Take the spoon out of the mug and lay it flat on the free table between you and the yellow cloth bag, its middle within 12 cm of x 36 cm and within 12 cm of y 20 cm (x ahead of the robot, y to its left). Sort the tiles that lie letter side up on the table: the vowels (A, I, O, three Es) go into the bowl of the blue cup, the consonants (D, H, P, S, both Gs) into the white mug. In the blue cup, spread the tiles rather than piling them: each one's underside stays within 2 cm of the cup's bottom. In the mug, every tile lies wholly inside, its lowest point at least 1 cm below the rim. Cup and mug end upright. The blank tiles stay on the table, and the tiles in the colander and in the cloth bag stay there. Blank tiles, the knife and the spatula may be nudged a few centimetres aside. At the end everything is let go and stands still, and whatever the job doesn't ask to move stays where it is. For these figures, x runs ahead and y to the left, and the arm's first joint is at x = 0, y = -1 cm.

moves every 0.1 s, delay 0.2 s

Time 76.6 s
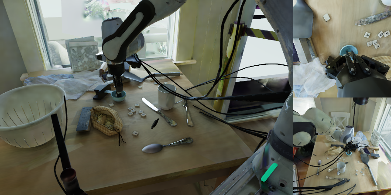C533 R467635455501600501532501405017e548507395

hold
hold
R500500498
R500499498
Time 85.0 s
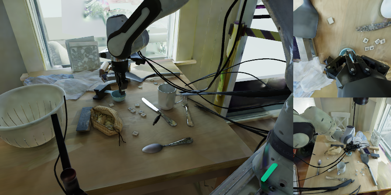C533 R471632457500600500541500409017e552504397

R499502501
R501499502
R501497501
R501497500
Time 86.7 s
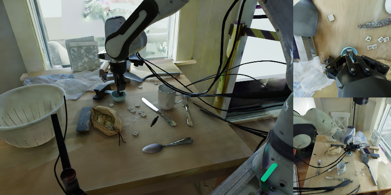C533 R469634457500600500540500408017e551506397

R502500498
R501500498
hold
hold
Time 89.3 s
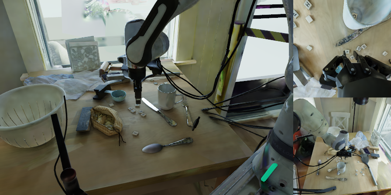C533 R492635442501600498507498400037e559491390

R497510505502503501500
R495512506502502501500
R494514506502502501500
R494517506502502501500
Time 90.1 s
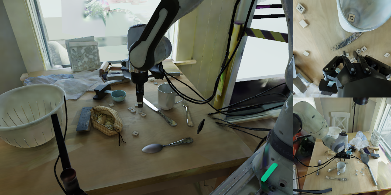C533 R494638441501600497503497400037e559492391

R492507508503500501500
R492507508503500501500
R493507507
R495505506
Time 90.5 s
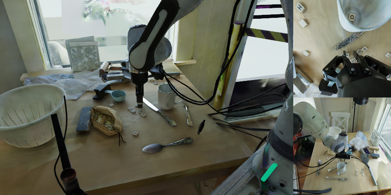C533 R494639441501600498503498400037e558492391

R496503505
R498501504
R499500503
hold
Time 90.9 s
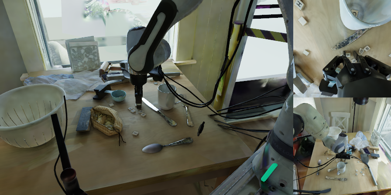C533 R492641442500600500503500400037e557493391

hold
hold
hold
hold
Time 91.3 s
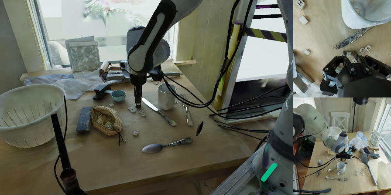C533 R492641443500600500503500400037e557494391

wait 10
R501501499499500500462
R501502499499500500462
R501501499499500500466
R501501499500500500477
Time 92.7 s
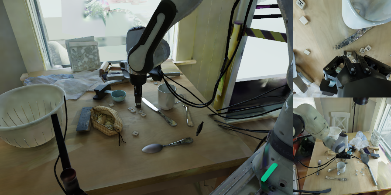C533 R492641443500600500503500400028e557494391

R500501499500500500483
R500501499500500500483
R500491499500500500483
R500480499
R494472502500508500490
R487465505500516500490
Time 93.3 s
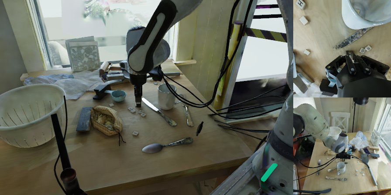C533 R492641443501600500503500400017e557493391

R479465509499521501490
R471470510499524501490
R466477511499525501490
R464484513499526501490
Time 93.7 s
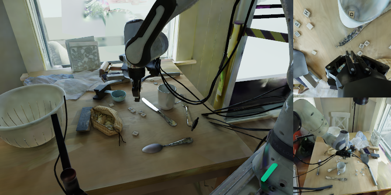C533 R490633446501600501488501401017e557491389

R462491515499526500490
R461497518499526500490
R459502519499526500490
R460505519500525501490
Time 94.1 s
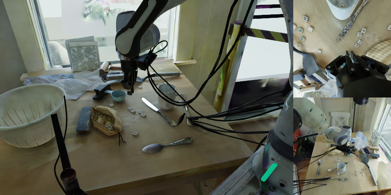C533 R481627449501600500463501407017e555492388

R467506515500518501490
R471508513500516501490
R475509511499515500490
R476509510499514500490
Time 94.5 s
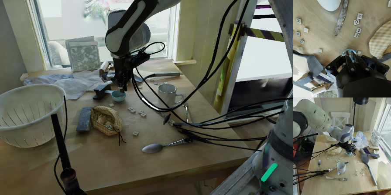C533 R473628454501600501443501418017e550498389

R479508508499511501490
R482508506499508501490
R487509504499505501490
R489509503499504500490
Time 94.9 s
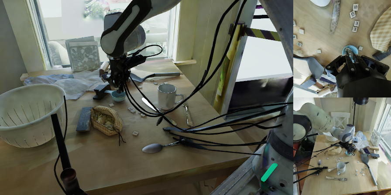C533 R469630456501600500433501425017e547503390

R491510502499503500490
R491510501
R491507501500502501490
R491504501
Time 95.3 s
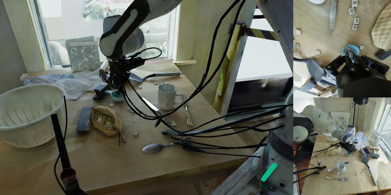C533 R468633457501600500431501428017e545505391

R490501501
R490500501
R490500502
R492500501
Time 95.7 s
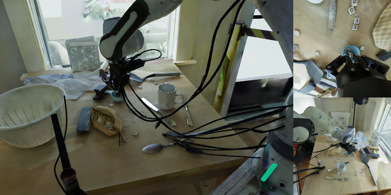C533 R468635457501600500430501428017e545507391

R495501501
R497501501
hold
hold
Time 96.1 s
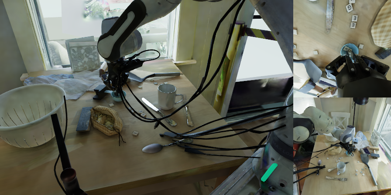C533 R466634457500600500429500429017e543507391

hold
hold
hold
R501500500500499500514
R501499500500500500512
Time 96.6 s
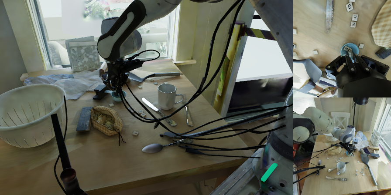C533 R466635457500600500429500429017e543508391

R501490499500500500512
R501480499
R507474492499501500500
R515469484499502500500
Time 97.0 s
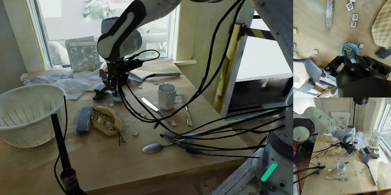C533 R466634457500600500430500429029e543507391

R527474471499503499508
R537481459498504498508
R538487456499505498505
R540497454499505499500
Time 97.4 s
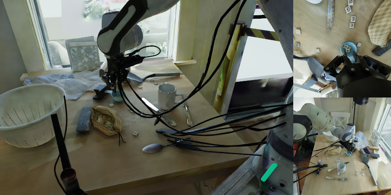C533 R466629456499600501429500430034e545503389

R540504455500506499500
R538507459500506499500
R533511466500505499500
R526512473500505499500
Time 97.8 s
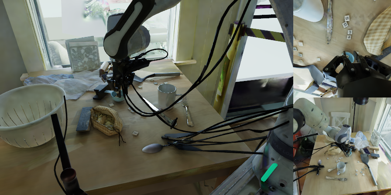C533 R474630446499600500427499432037e548496385

R521512479501504499500
R516509483501504499500
R512507487501503500500
R509506490
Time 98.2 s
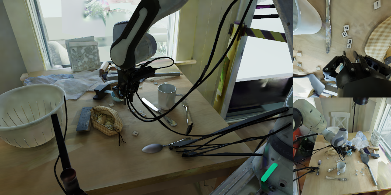C533 R479635440500600500425500434037e549494384

R507506492
R506508493
R505509493
R505510494
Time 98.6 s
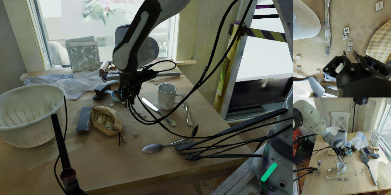C533 R481638439499600500425500434037e549494384

R504509494500503499500
R504506494500503499500
R503503495
R502501495
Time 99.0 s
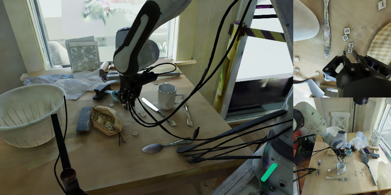C533 R481640438500600500425500434037e548495384

R502500495
R502500495
R502500496
R503500496
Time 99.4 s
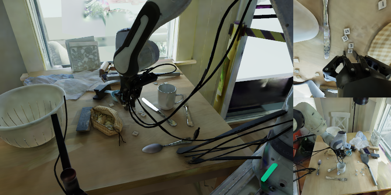C533 R481641438500600500424500435037e548495384

R503500498
R503499499
R503499499
R503499499
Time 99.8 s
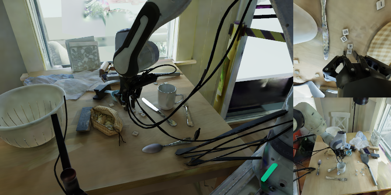C533 R481641437500600500423500436037e548495384

R503499499
R503499499
R503499499
R502499499
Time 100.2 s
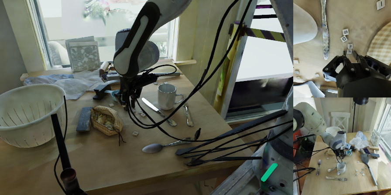C533 R481641437500600500423500436037e548495384

hold
hold
hold
hold
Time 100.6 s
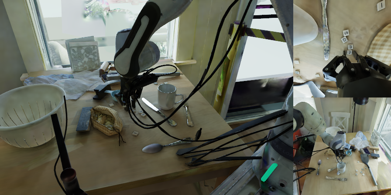C533 R482641437500600500423500436037e548495384

hold
R500500501500500500462
R500500501500500500462
R500501500500500500466
R500501500500500500477
R500501500500500500482
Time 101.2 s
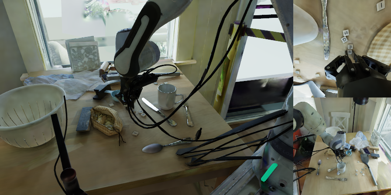C533 R482641437500600500423500436020e548495384

R500501500500500500482
R500491500500500500482
R500480501
R494469507500505500490
R488460512499509500490
R479461520499513500490
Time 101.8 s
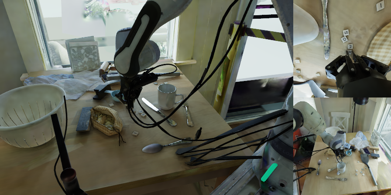C533 R482639437500600501423500436017e548494383

R471466527499515500490
R466475529499515500490
R463487530498515500490
R461498529498515501490
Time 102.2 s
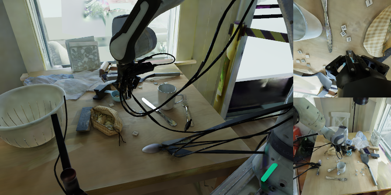C533 R478628443501600502416501446017e550491382

R463506527498513501490
R468516521498510501490
R474521515498508501490
R479520510498506501490
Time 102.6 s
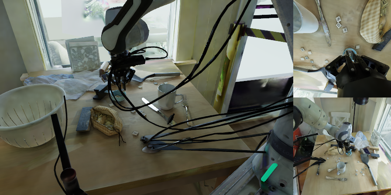C533 R472624451501600502409501458017e548495384

R484519505498504501490
R487516503498502501490
R489514501
R489512501
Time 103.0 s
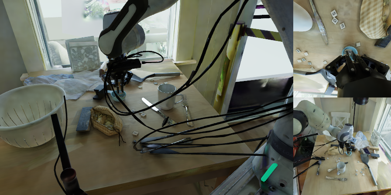C533 R469629453501600502407502463017e545500386

R489512501
R489512501
R489512501
R488509502
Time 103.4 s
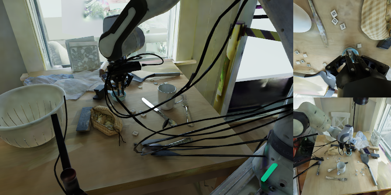C533 R470632453502600501407502463017e544502386

R488508503
R488508503
R488508503
R488508503
R488508503
R489508503
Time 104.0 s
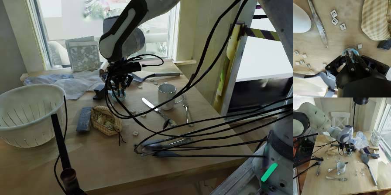C533 R470633452502600500407502463017e544502387

R492507502
R495503502
R497498502
R499495501
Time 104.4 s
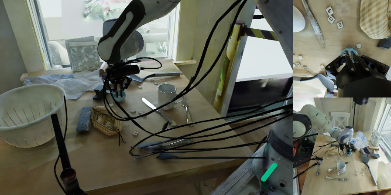C533 R467635453500600500406500465017e542504387

R501494500
R503496498
R504497497
R504497497
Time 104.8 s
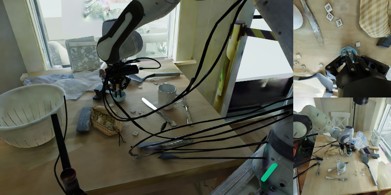C533 R466635454499600501407500464017e542505387

R504497497
R504497497
R504497497
R503498497
R503498498
R503499498
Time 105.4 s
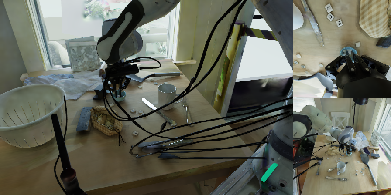C533 R466635454500600500407500464017e542505387

R503500498
R502500499
hold
hold
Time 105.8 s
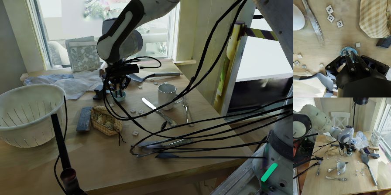C533 R467635453500600500407500464017e542505387

hold
hold
R499500501500500500514
R499500500500500500512
R500491500500499500512
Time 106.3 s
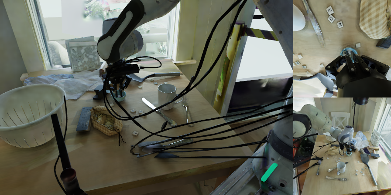C533 R467634453500600500407500464017e542504387

R500481500
R507475492500495500500
R514472484500491500500
R525480473500488499508
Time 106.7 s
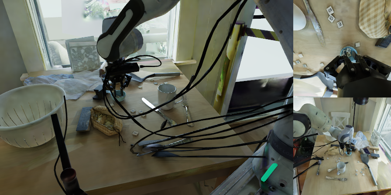C533 R467632453500600500407500463029e543503386

R531488465500486499508
R531494464500486500505
R531503463501485500500
R531510465502485501500
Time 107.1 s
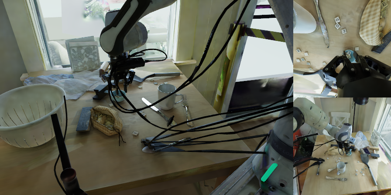C533 R473627447500600499411500454037e547495383

R528513469502486501500
R522517476502487501500
R515518483502488501500
R509517490502490502500
